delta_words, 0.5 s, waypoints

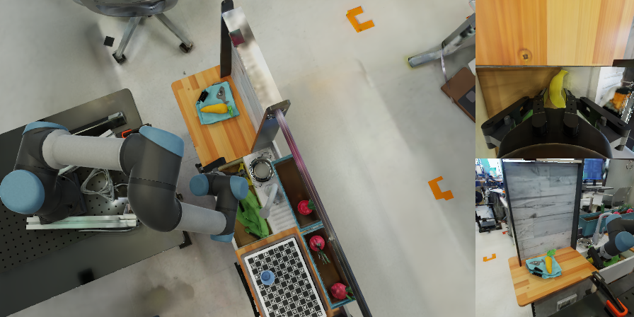R 9 1543 210, 49 84 21, 77 -54 34, 36. Camera 1481, 0 98 18, 100 0 0

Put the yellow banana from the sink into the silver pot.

R right 1 down 1 away 1 tipaway 0 close 36
